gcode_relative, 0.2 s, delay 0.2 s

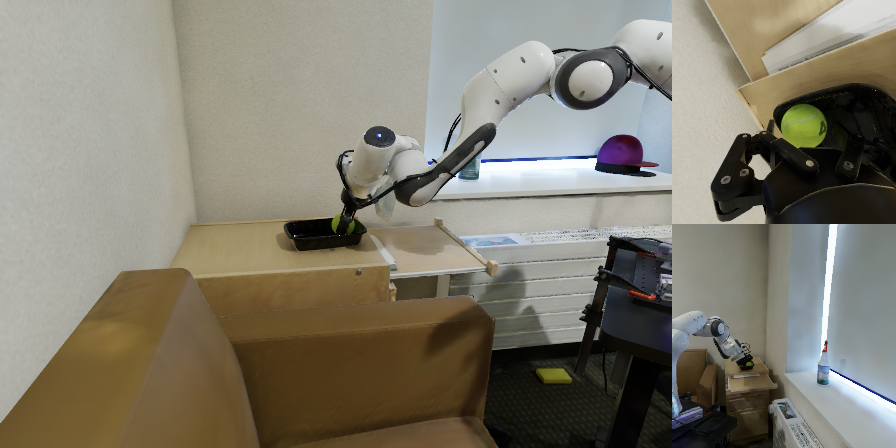R 836 178 37, 50 -31 -81, -25 84 -48, 88. Camera 183 1073 424, 57 -75 -33, -80 -61 0

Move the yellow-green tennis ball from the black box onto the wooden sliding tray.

G91 G1 X-0.4 Y0.3 Z0.3 A0.3 B0.1 C0.0 S88.3
